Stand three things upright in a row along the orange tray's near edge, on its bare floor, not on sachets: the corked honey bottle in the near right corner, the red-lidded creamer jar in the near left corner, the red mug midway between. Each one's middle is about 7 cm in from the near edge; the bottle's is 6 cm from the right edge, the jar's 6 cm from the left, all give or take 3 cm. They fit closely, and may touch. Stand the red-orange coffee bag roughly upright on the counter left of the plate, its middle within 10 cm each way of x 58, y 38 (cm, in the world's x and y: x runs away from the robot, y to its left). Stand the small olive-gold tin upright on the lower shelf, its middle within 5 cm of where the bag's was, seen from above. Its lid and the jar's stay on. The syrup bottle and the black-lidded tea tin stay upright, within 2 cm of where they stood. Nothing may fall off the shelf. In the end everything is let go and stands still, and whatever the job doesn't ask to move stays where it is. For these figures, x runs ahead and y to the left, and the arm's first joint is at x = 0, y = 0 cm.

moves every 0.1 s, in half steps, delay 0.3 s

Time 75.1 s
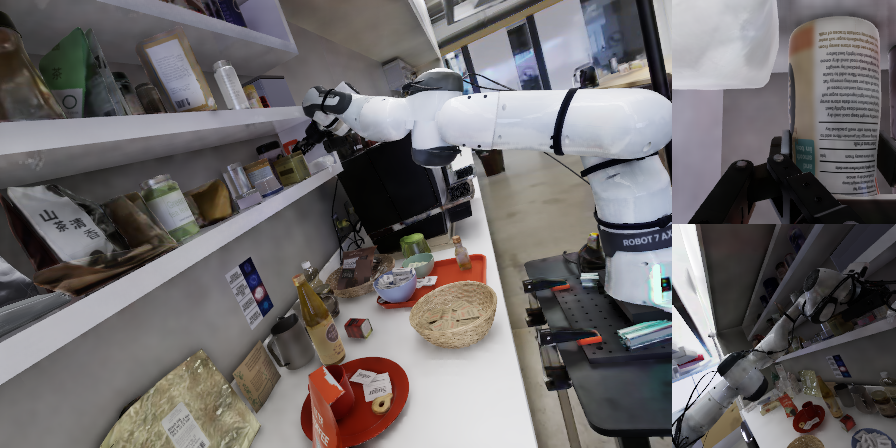C512 R458497584419540543453500411060e559508455

R503510503
R503510503
R514486499502500501490
R526464493503500505490
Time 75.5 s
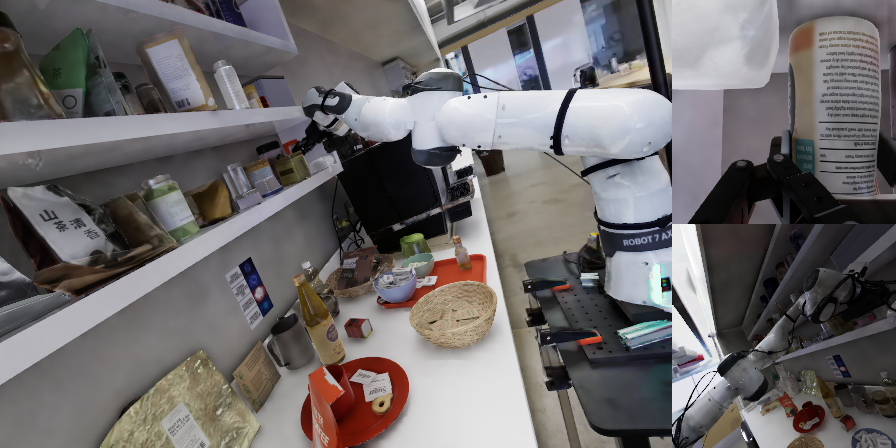C512 R458497584419540543453500412060e559508456

R551454482505500509490
R570444464507498511490
R577436449506496512490
R589446435504494511490
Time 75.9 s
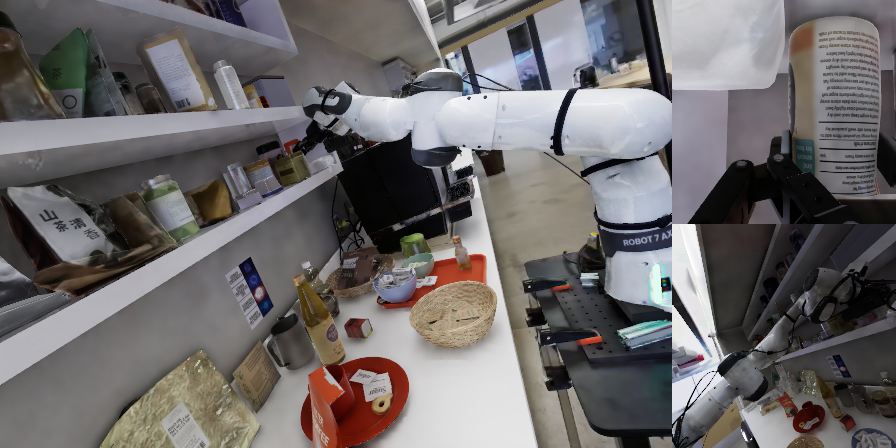C512 R460497585420540544452500412060e559507454

R595462428500492510490
R594482422498492509490
R592496418496492505490
R584506416494490501490
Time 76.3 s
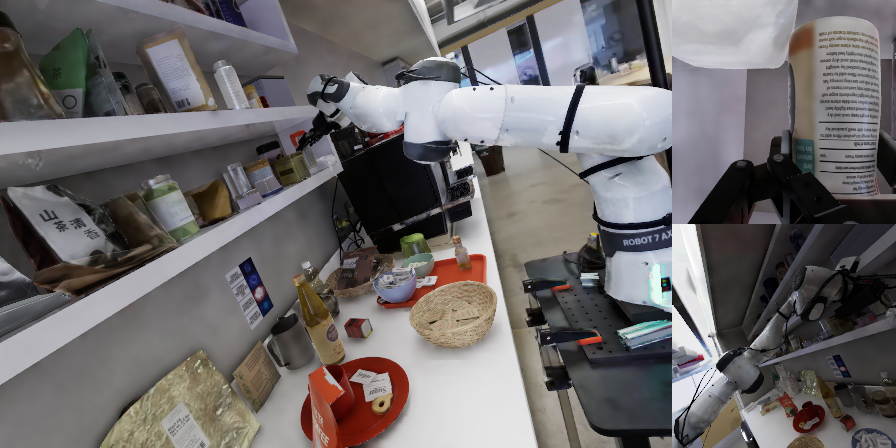C512 R469491582420537547450503414060e554502443

R574510418493490499490
R562512427493490499490
R542510442494488501490
R534508448496488502490
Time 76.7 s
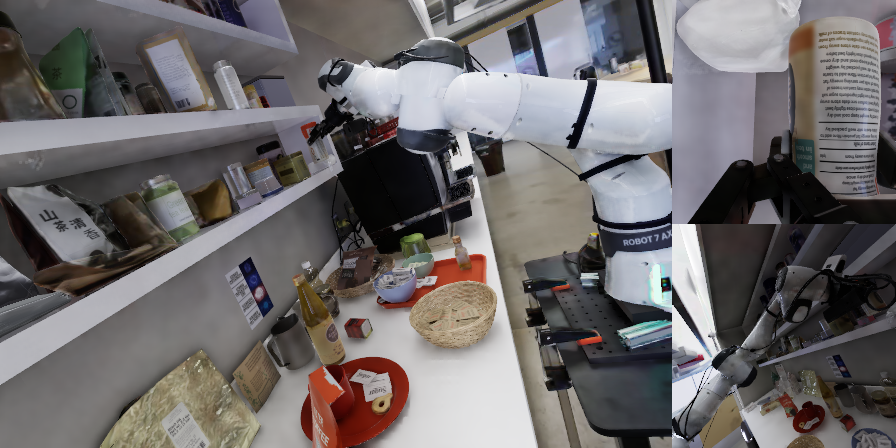C512 R482489575421538548449503414060e552495431

R531508453496488502490
R527506455496488502490
R524502455496488502490
R520502457496488502490
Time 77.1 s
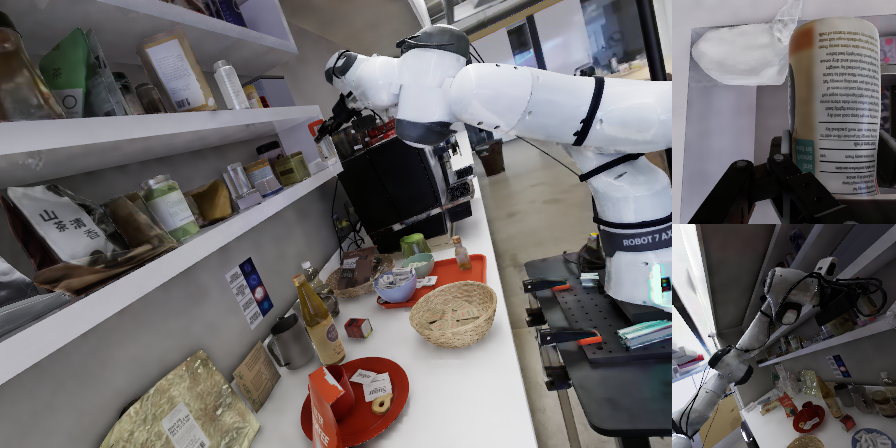C512 R488490570422540548449502414060e552492424

R518500458496488502490
R516500461497488503490
R516500461497488503490
R513502462497488503490
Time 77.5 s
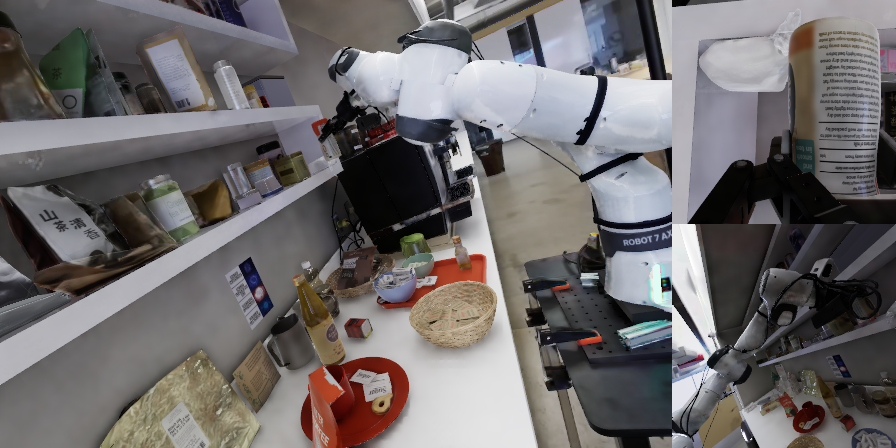C512 R492491568422541548448502414060e552491421

R509502464496488502490
R506502467496488505490
R504500470496488505490
R503500471496488505490
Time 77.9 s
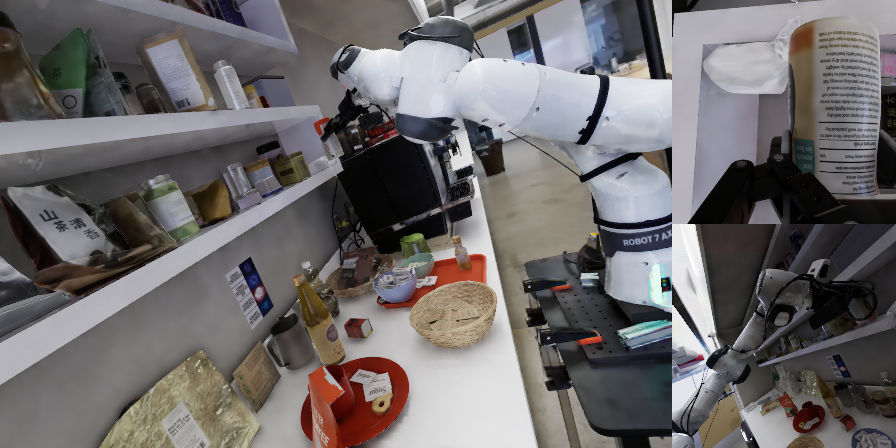C512 R494491566423542548448502415060e552490419

R501498473496486505490
R500498472496486505490
R502494476498488506490
R503492484498492506490
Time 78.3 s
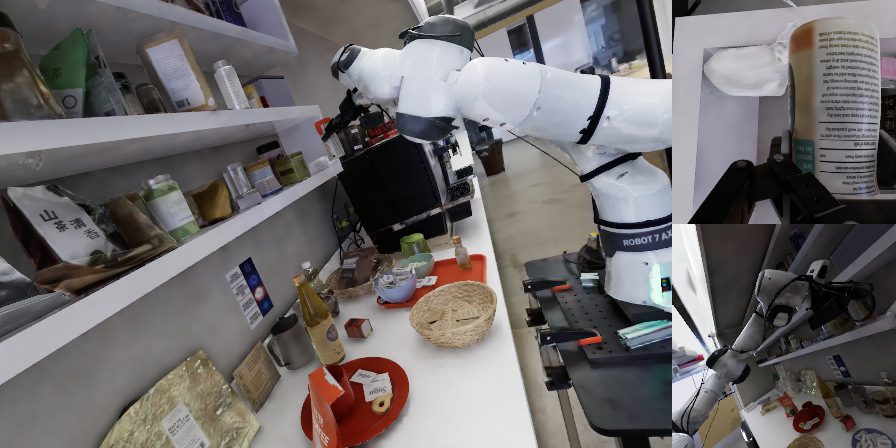C512 R494492566423542548448502414060e553490418

R502492491499496504490
R500494497
R499496502
R499500504
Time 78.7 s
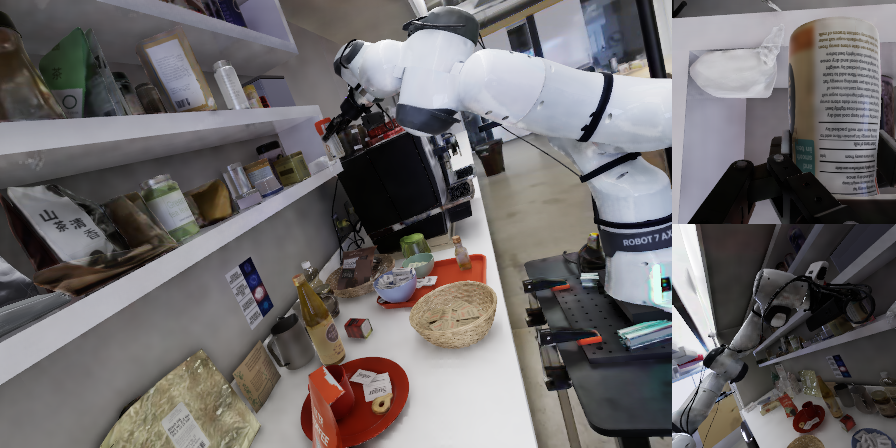C512 R494492563420542544453501412060e554487417

R499502504
R499502504
R501502506
R501500506
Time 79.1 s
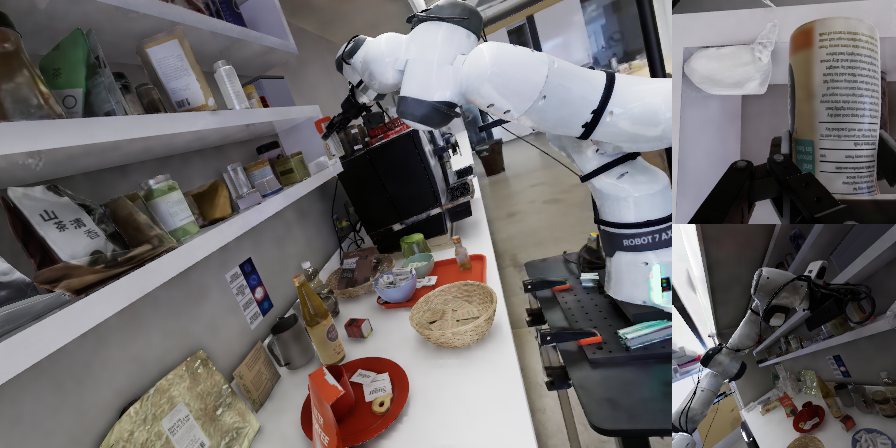C512 R494491562419541542454500411060e556485417

R501500506
R501500506
R501500506
R501500506
R501500506
R499500504
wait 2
R500496503
R502496501
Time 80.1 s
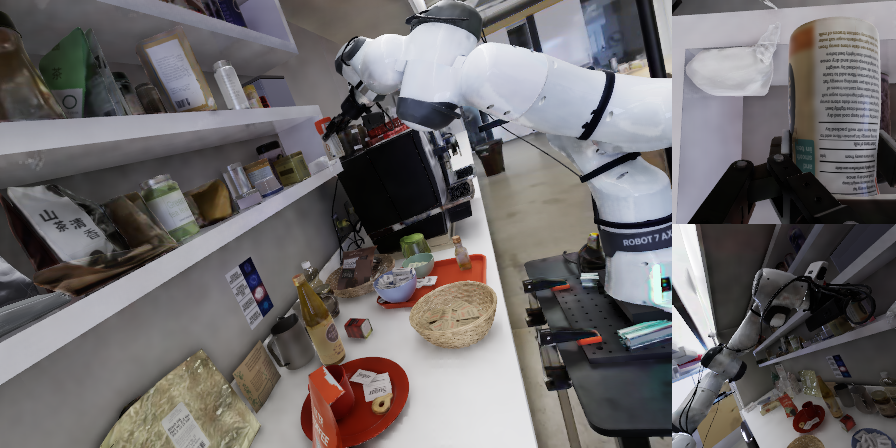C512 R494491562419541543453500412060e555486417

R503496503
hold
hold
hold
hold
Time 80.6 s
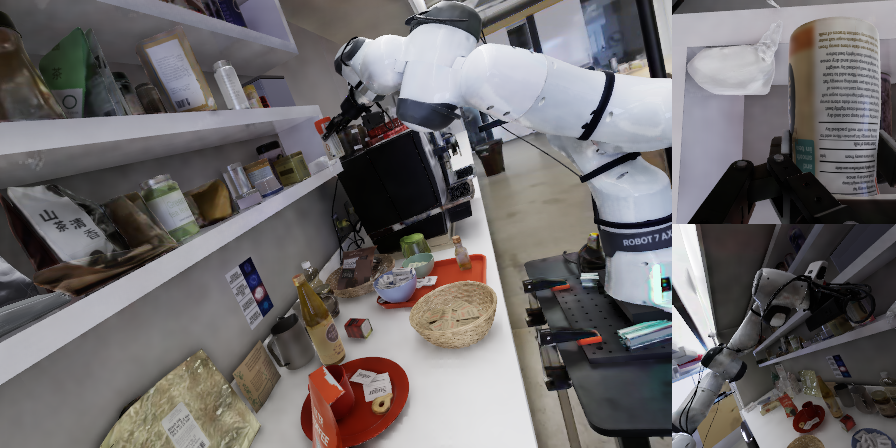C512 R494491562420541543453501412060e555486417

hold
R509522482499496502490
R523544465
R533560452499492502490
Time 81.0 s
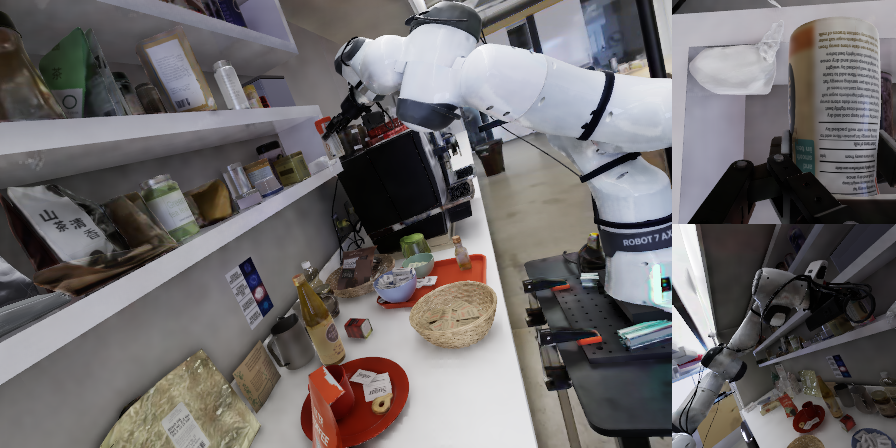C512 R495491563420541543453501412060e555486417

R540570437502490501490
R544574430503488503490
R544572427502488504490
R544572427502488507490
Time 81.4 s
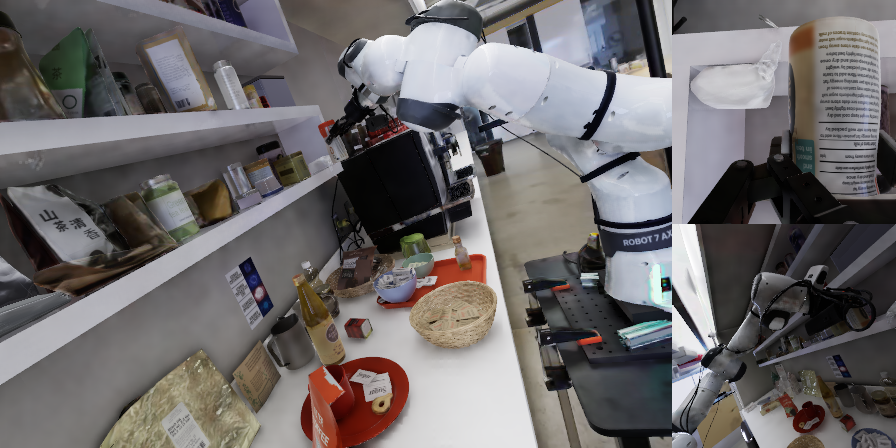C512 R497496560420543543453500412060e555486414

R545570426502488507490
R544568427504486508490
R543568424504486508490
R543568424504486508490
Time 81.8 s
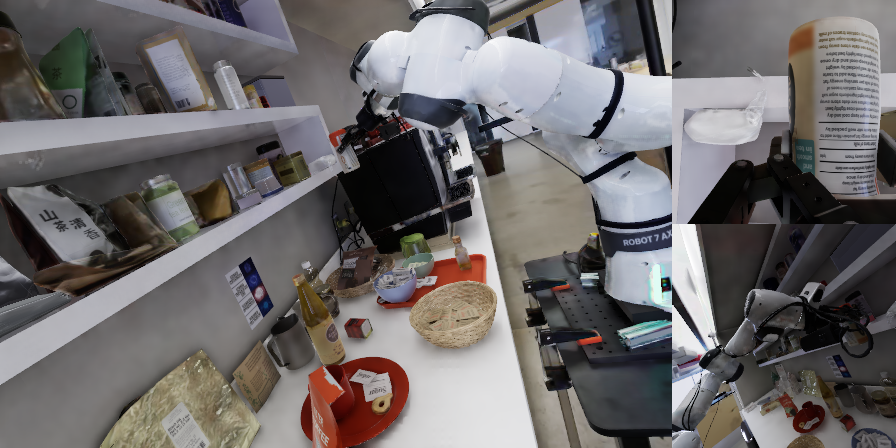C512 R503507553420544540456500410060e555485407

R542568426504488508490
R542568426504488508490
R542568426504488508490
R542566426504488508490
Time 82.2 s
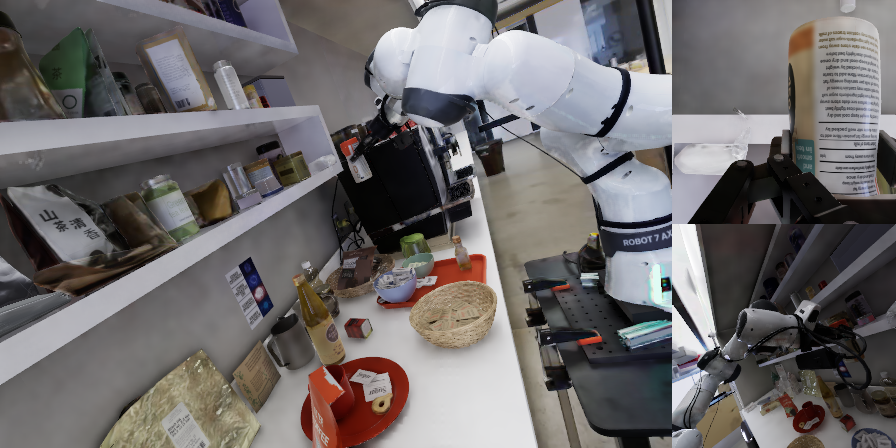C512 R510518545418545536459500409060e556484401

R544566427505488509490
R544566427505488509490
R542564429505488509490
R542566429504488511490
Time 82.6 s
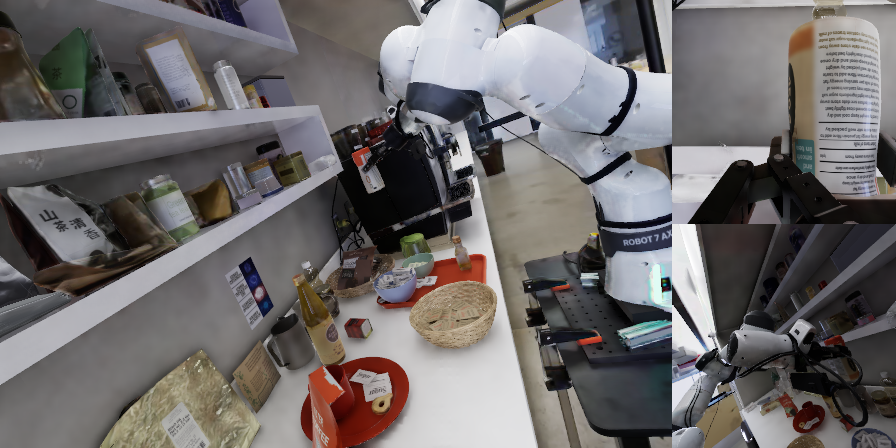C512 R516528536417545533463500407060e557484397

R541564427504488511490
R541564427504490511490
R541564427505490509490
R541566427505490509490
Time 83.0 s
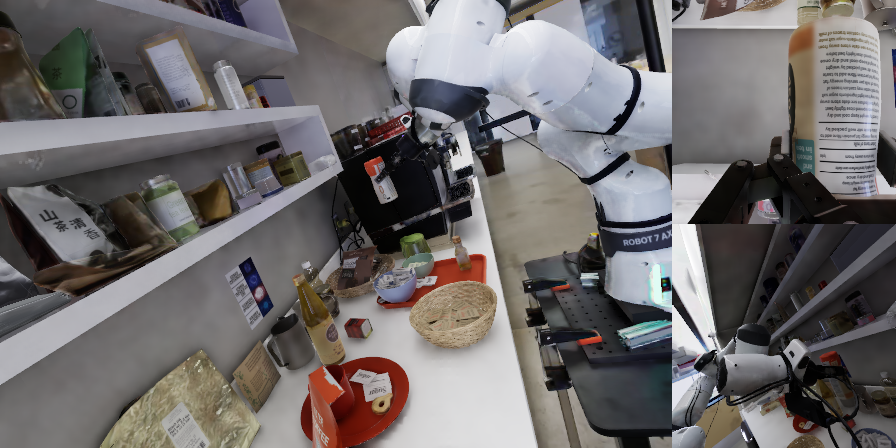C512 R522539528416545529467500406060e558484393

R540564429504490511490
R540566429504490511490
R540568429504490511490
R537570429504490511490
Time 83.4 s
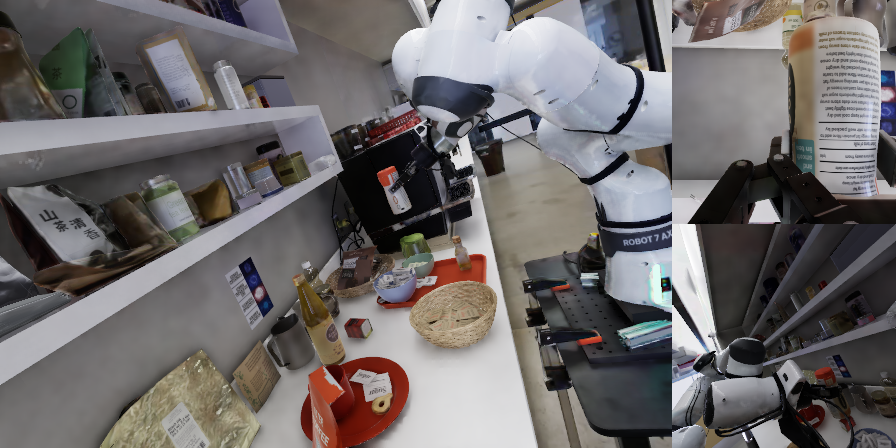C512 R528549520415546526470500405060e558484391

R534570430504490511490
R535572431506490512490
R536570434506490512490
R535574438506492512490
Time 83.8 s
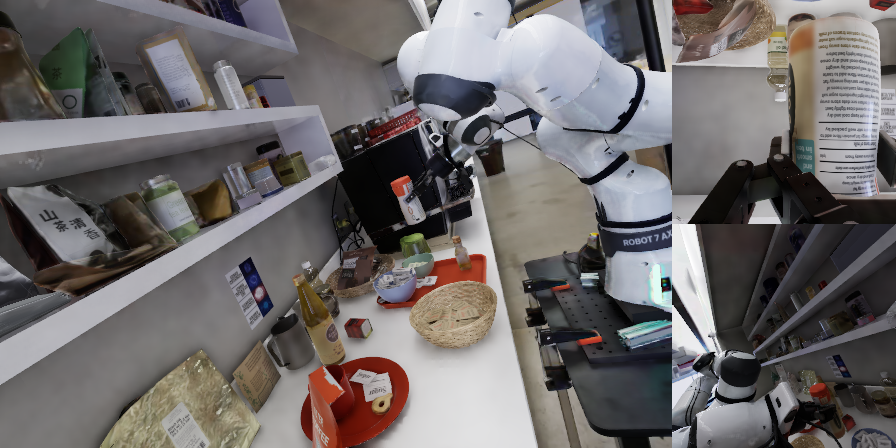C512 R535559512414546523474499403060e558484391

R534574442506494512490
R531574446506494512490
R527578450504494511490
R524580455506496512490e520470583
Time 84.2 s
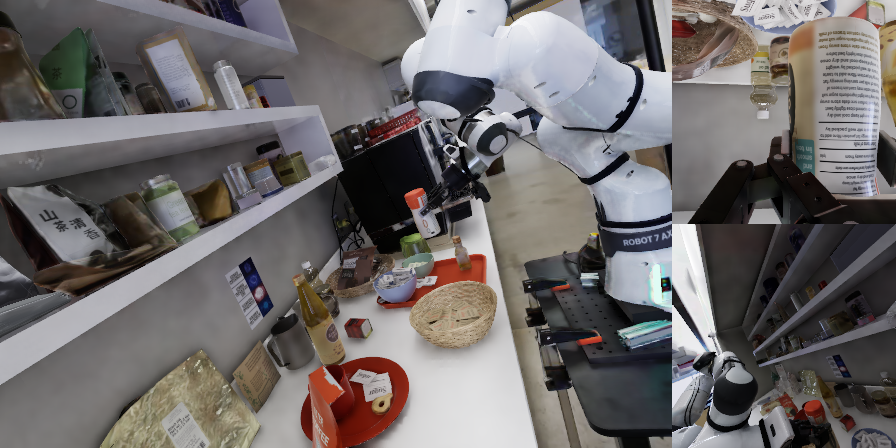C512 R540571504413546519478499402060e558483394

R521580458506496512490e518474589
R514580467506498512490
R507582475506498512490
R501580480506500512490
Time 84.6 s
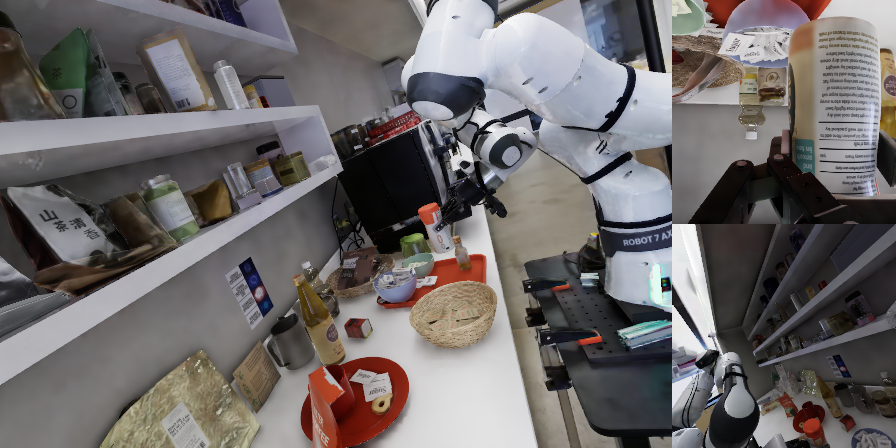C512 R545584498413546516482499402060e557483402

R496582486507500511490
R495576491507500511490e470554571
R496570492508500509490e464564553
R502564491506500505490
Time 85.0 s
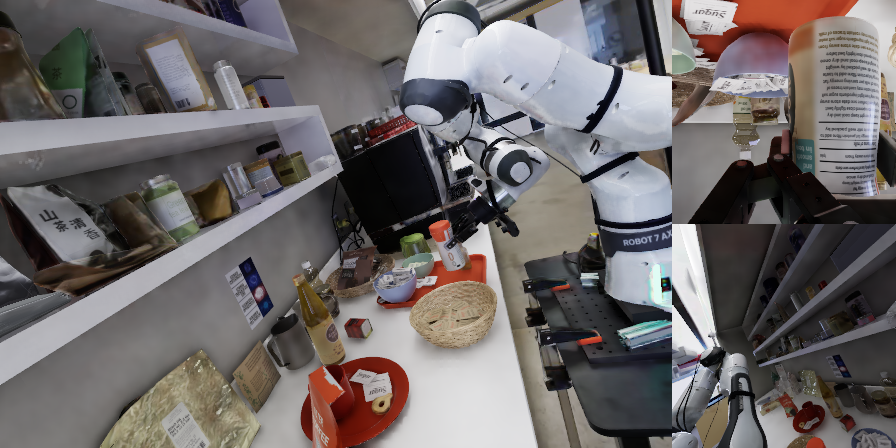C512 R547598495412545515483498402060e556485415

R505558491507498501490
R505548491507498501490e464564509
R505536491509500502490e466560501
R506530489507500501490
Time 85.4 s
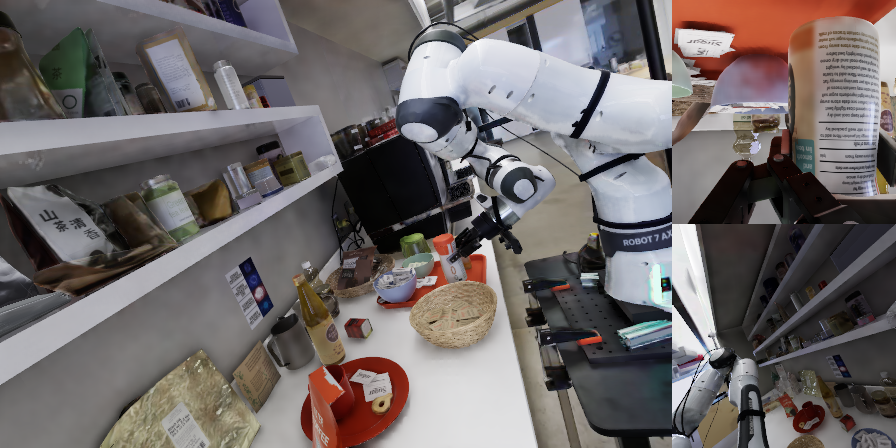C512 R546609495410542515482497402060e552492424

R507522488
R506518489e476544488
R506514492505502504490e478544490
R508516491
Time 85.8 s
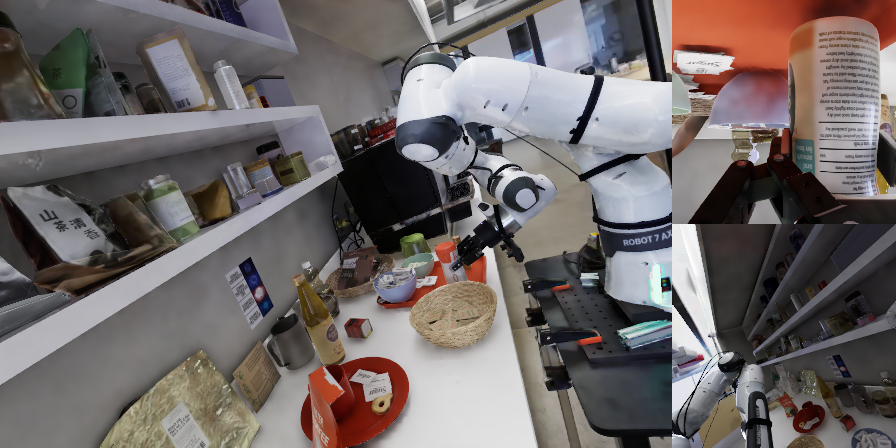C512 R546614495411542515483498401060e548500425

R507520488
R507514488
R508506491e489524488
R508498493e490518490
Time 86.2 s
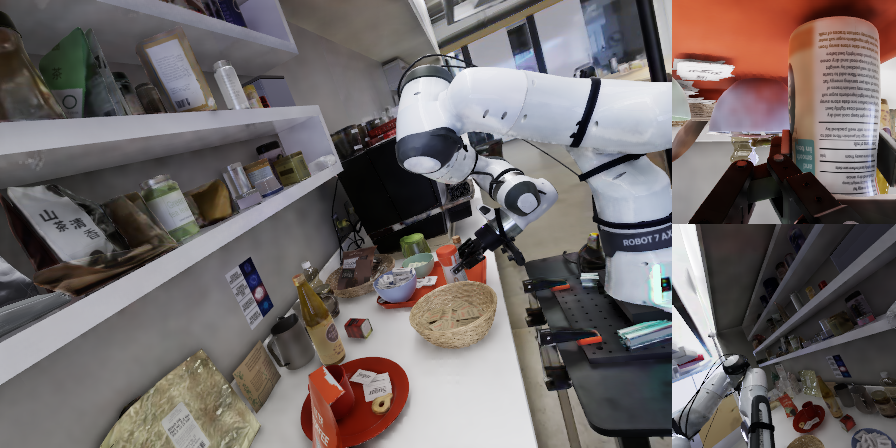C512 R546617495410542515483499401060e546505425

R508496493
R508496491
R506494489
R504494488
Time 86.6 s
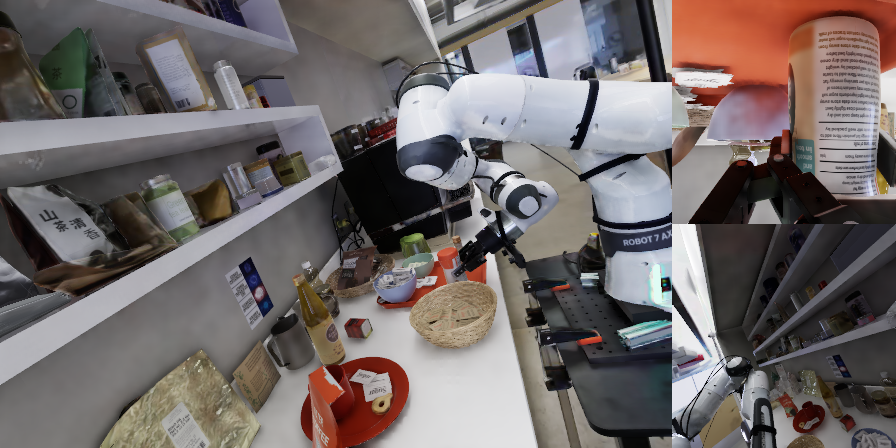C512 R546619495410542514484499401060e544508425

R506496489
R505496491
R502498494
hold
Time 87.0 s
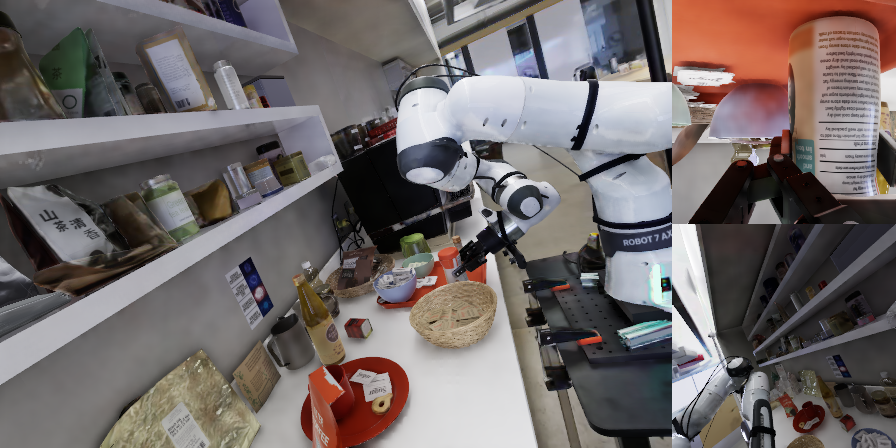C512 R546619494410541515483499402060e544509424

hold
hold
hold
R499504502
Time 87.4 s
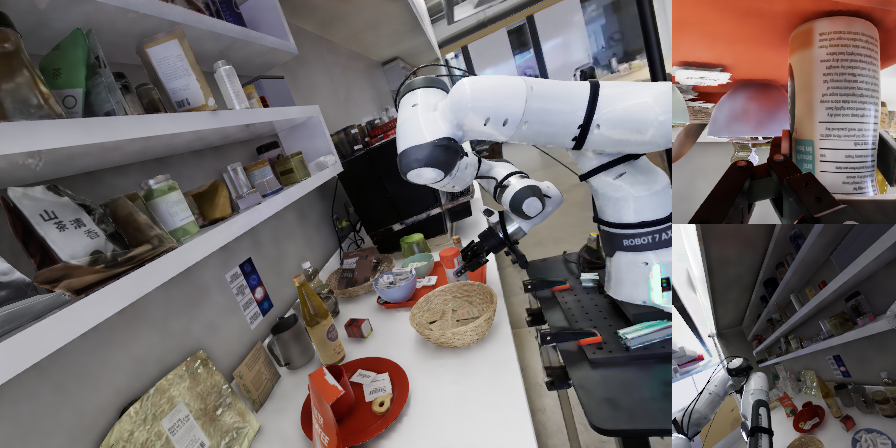C512 R547618493410541516482499402060e543509423

R499508502
R499508502
R500508503e494516501
R502506504501500498524e494514501
R502506504501500498524
R502506501500498500524
R500508500498498499517
R503510500500498497508
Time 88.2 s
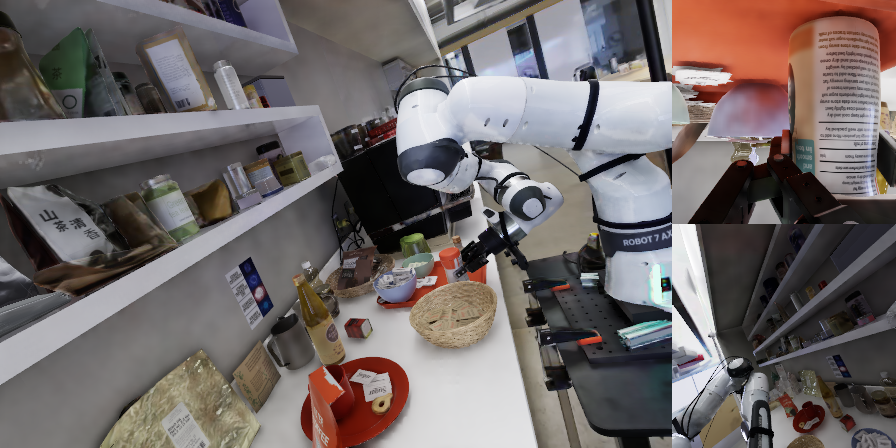C512 R547619493410541517482500402063e543510423

R502508501
R500508500
R497506500
R498504499
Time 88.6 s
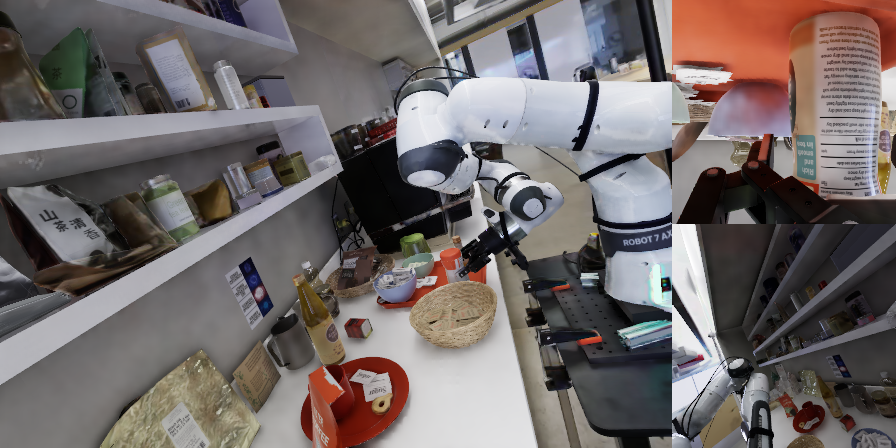C512 R547619494410540516482500402084e543510423

hold
hold
hold
R521478496
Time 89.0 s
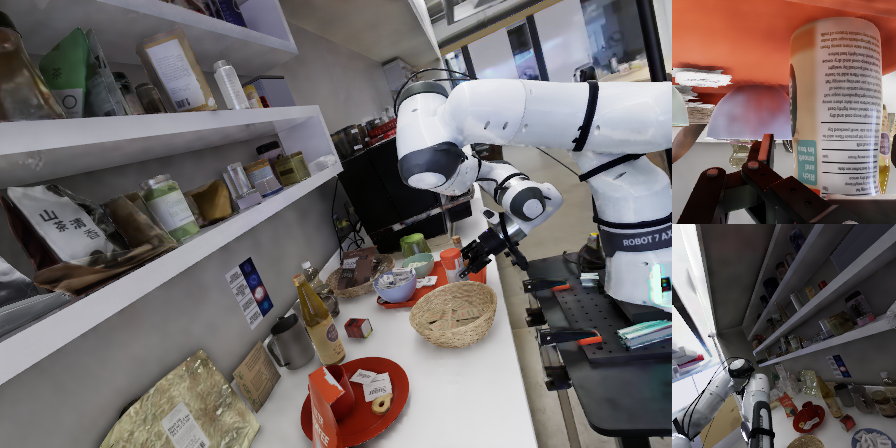C512 R547619494410541516483501401084e543511423

R545456492
R564414488498500496500
R574380482496500492500e499472440
R555352483494502485500e504458384
R530340478492500478500
R494346467490500471500
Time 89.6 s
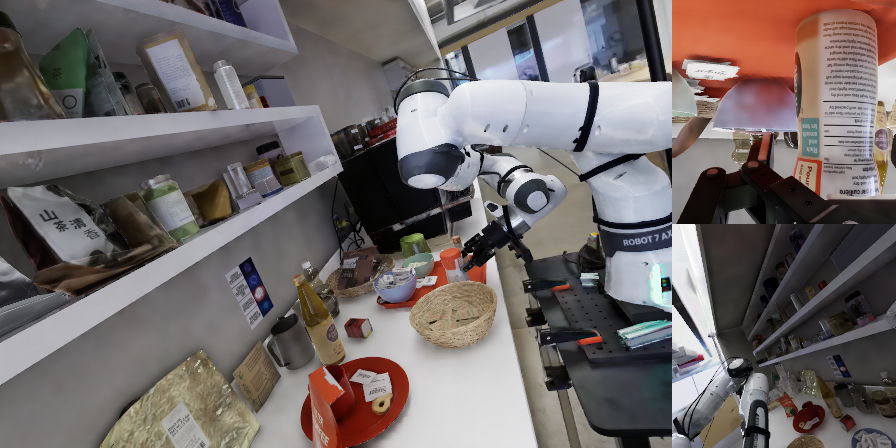C512 R552614494411542516483501401084e543510421

R470360460489500466500
R449400451491500467500e543518272
R439436445491500470500e553532295
R440462447491502472500
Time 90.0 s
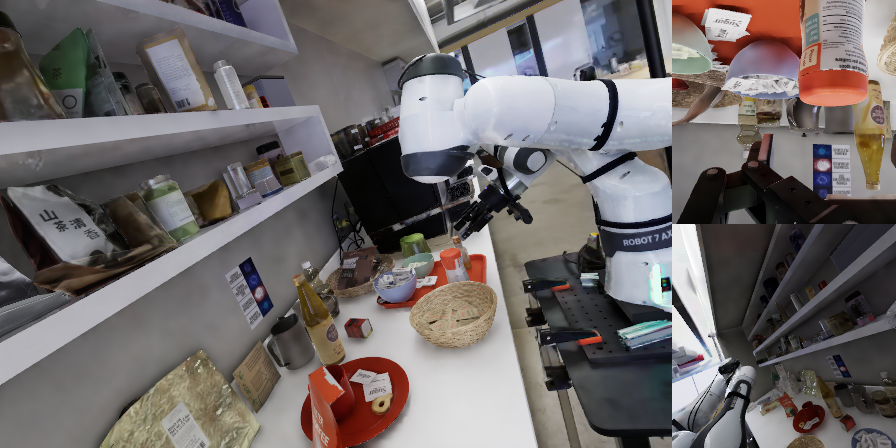C512 R556590493415551515483501401084e544505402

R441480449490504474462
R443488453492504475462
R440492457492504478465
R436492458494504479474e565522411
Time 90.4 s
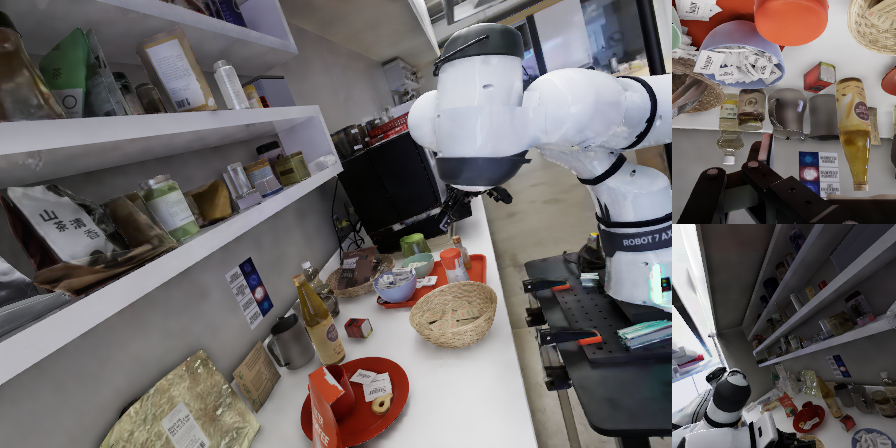C512 R545579485422562511485499401083e551508372

R432490460494504479484e563514425
R429492460494504479494
R425492460494504479500
R425492460494504479500
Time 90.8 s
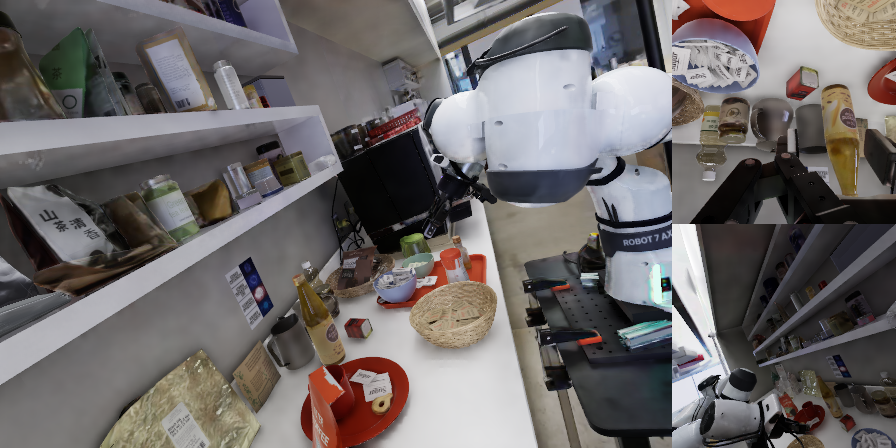C512 R534578478429569509485497401048e560514355

R428496462494504479500e538496469
R427500464495504478500e532492477
R425502462495504478500
R424502464494504479500
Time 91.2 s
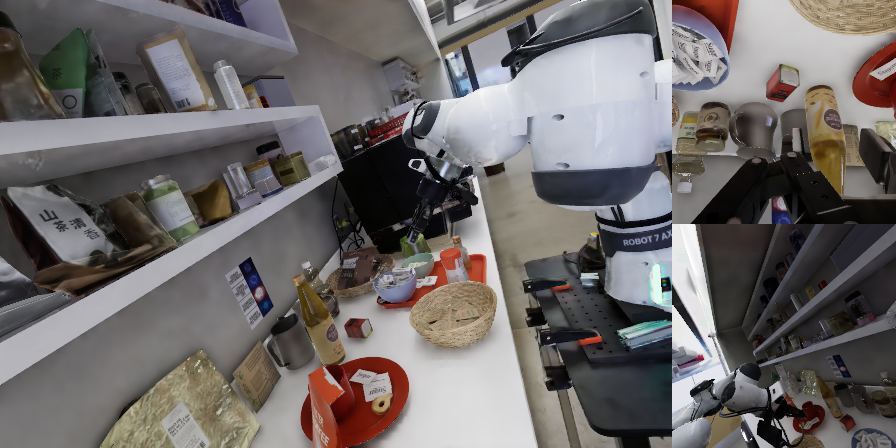C512 R521576470434575506485495401046e568517346

R422504463494504479500
R421506464494504479500
R422506465496504479500
R422508465496504479500e498486506
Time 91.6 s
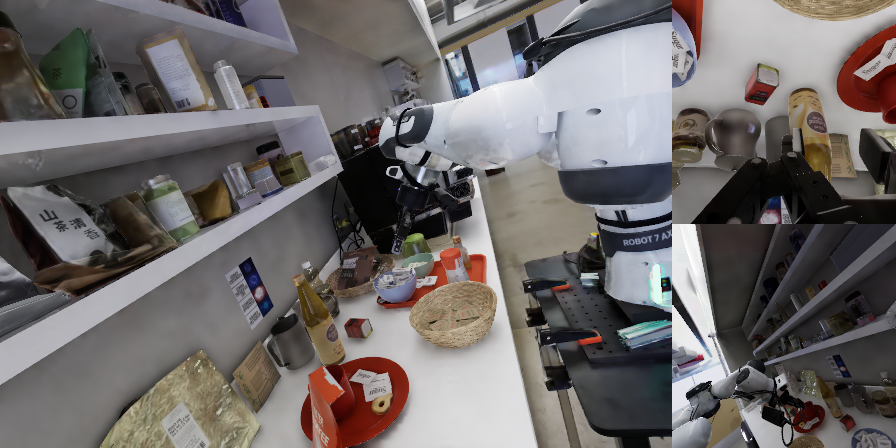C512 R509576462441580503485493401046e572517343

R422510465496504479500e492484509
R421510464496504479500
R420514466495504481500
R418516467495504481500
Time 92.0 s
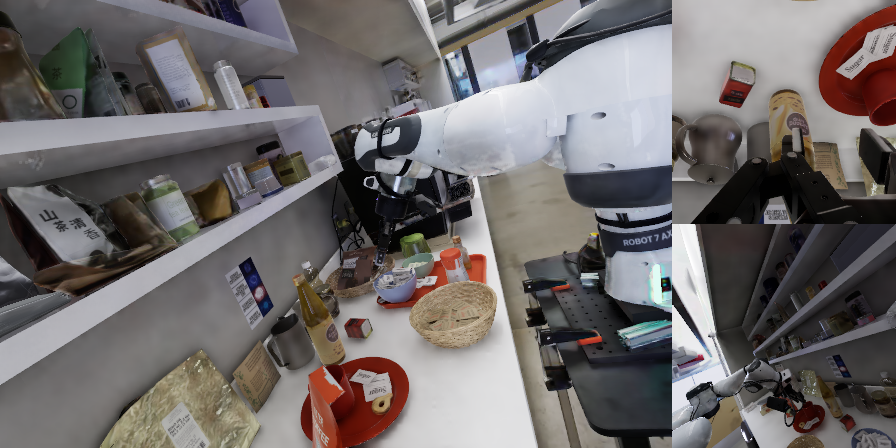C512 R498577456447585501485491401046e573518342

R419518473497504482500
R419522476497504482500
R419524476497504482500
R421526477497504482500
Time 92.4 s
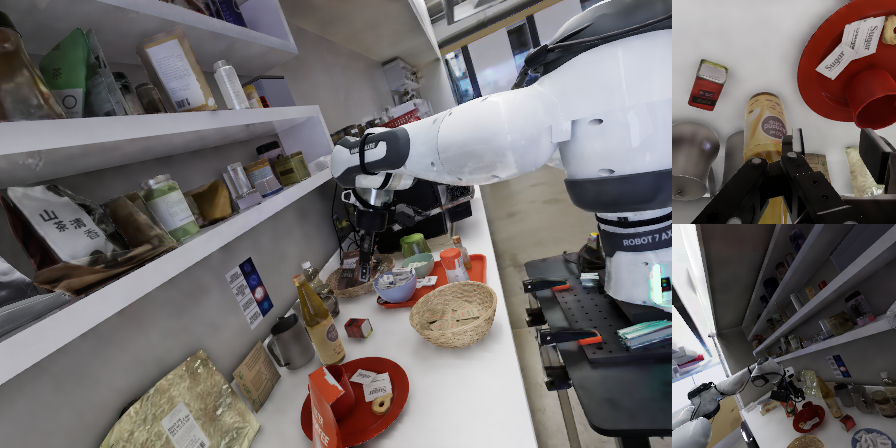C512 R485580447455589498485490402046e571519343

R421532477498502480500e459490538
R421536477498502480500e457492540
R421536477497502482500
R419536476498502483500
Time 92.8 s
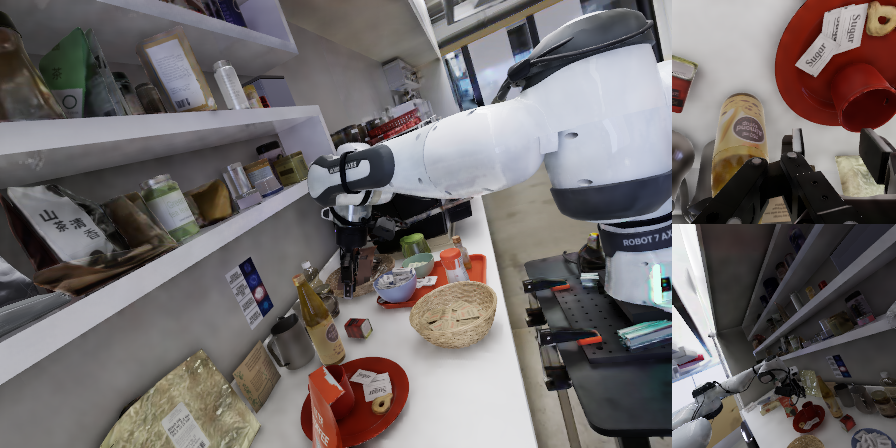C512 R474585440462592494485488402046e568521346

R424532480497504485500
R433528484499504486500
R444524490500504487500
R462512500502502491500
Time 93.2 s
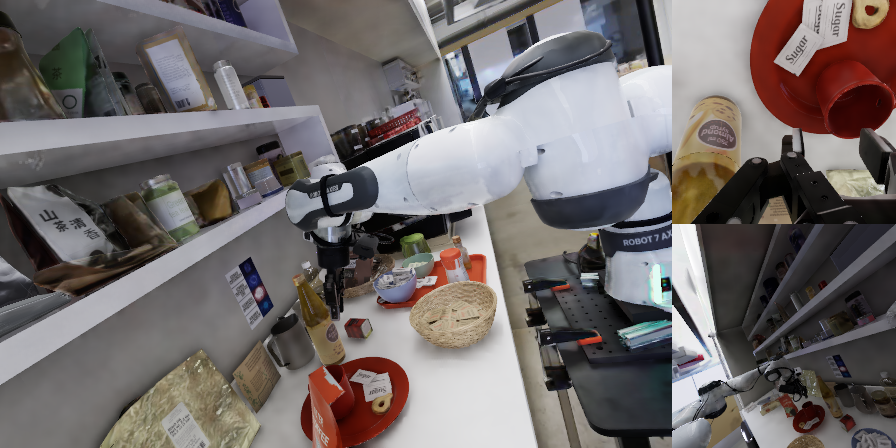C512 R463592434470595491485486402046e562522350

R468508502502502491500e479486529
R472506503502504491500e480482528
R472504500502504491500
R473500499501504493500
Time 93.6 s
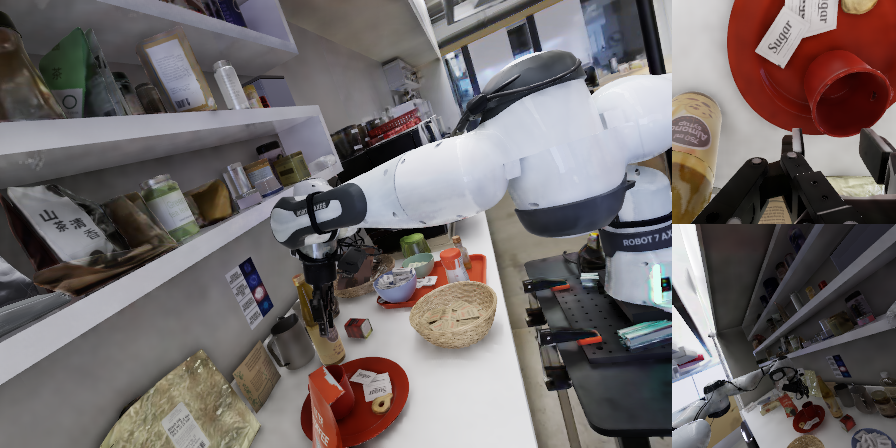C512 R455597430474596490485485402046e558524354

R474498500
R476496501
R481496505
R482496506501502496500
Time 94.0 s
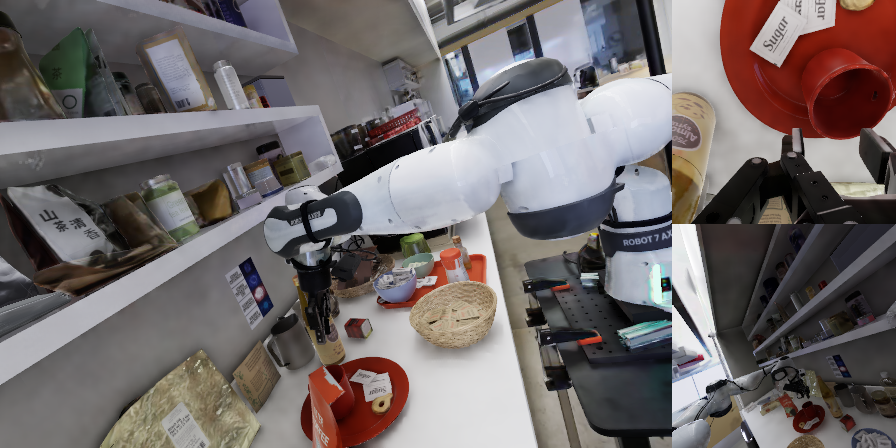C512 R453600429477597490484486402046e557524356

R482496506
R485494506
R488494508501504496500
R492492509501504496500
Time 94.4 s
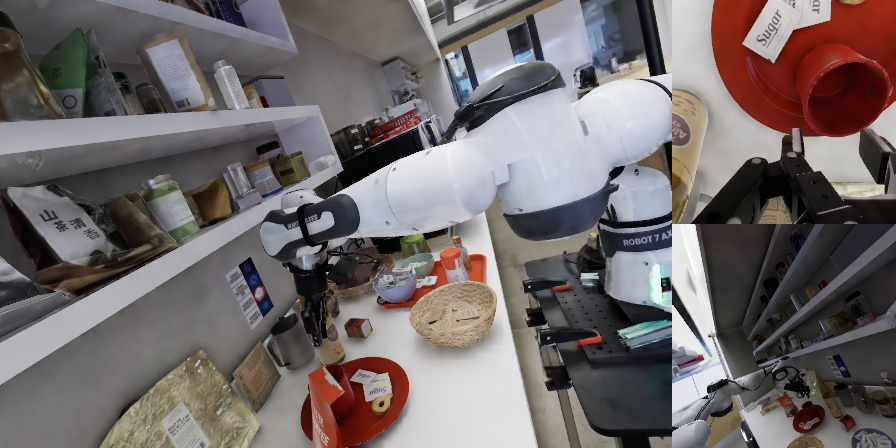C512 R450601428477597489485485402046e556525357

R494490511503504497500
R497490510
R497490510
R495490506e496476512
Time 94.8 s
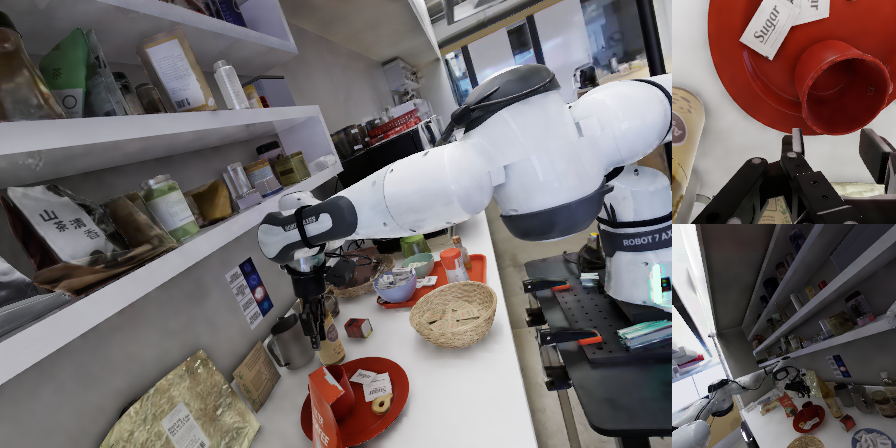C512 R449601427478597489485485402046e555525358

R495490503e497476510
R497492497
R498494496
R501498496
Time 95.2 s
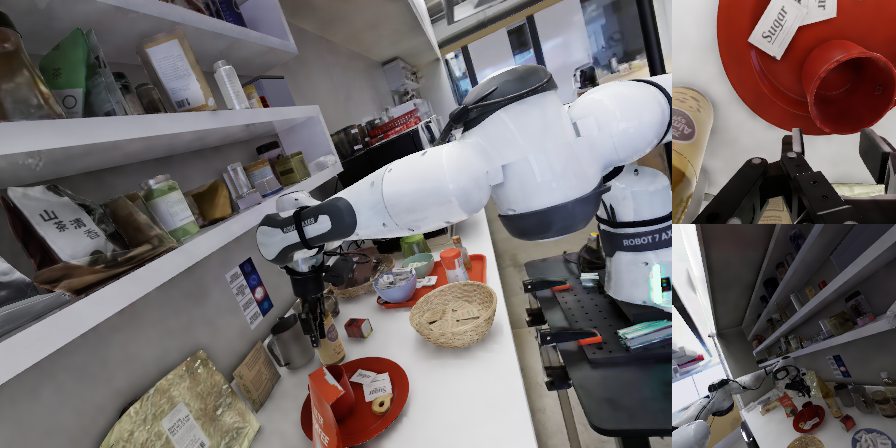C512 R449601429479597491483488402046e554524358

hold
R503504500
R503504500
R503504503
